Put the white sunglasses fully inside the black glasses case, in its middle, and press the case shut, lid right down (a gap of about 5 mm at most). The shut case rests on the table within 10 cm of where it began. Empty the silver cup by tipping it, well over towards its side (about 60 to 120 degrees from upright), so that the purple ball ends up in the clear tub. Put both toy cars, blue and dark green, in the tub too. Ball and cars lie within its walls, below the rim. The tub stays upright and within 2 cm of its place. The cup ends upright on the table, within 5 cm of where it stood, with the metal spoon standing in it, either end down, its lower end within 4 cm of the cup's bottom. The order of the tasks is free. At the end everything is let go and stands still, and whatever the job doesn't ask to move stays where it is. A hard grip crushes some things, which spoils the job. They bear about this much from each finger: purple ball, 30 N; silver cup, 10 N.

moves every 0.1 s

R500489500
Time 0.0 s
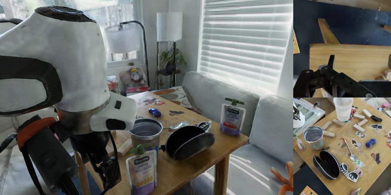C522 R470582337494598521433481571088e363502277

R500477500
R503457507500497499500
R505440515500495499500
R512441538501487498500
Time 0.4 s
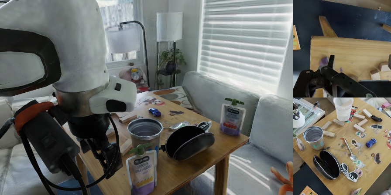C522 R471575337495598521431482570088e363502277

R519449556501480497500
R525461569500475497500
R530470575498472498500
R535473577498471498500
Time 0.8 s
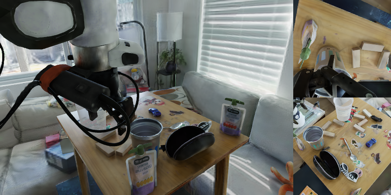C522 R476561357496598522415485550088e376496279

R538473579499471497500
R539474576499472496500
R538474573500474496500
R532478559500479497500
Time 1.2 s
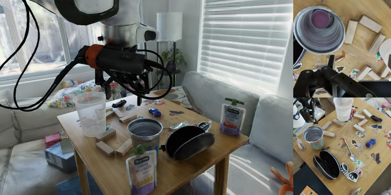C522 R484554378495598520404490526088e392490291

R526481546500483498500
R518487527500489499500
R511489514500493500500
R505491505500496501500
